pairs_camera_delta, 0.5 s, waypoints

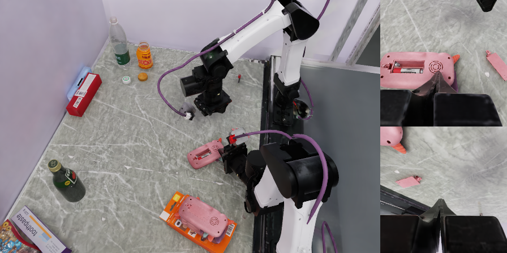R 107 -53 997, 6 60 80, -55 -65 53, 0. L 101 78 946, -48 -57 67, 87 -41 28, 0. Camera 850, 1 -59 -81

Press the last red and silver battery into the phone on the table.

R: position x=+58 y=-132 z=+86 rotation rx=+7.4 ry=+0.0 rz=-7.4 | L: position x=+0 y=+4 z=+3 rotation rx=-1.5 ry=+0.1 rz=-0.1
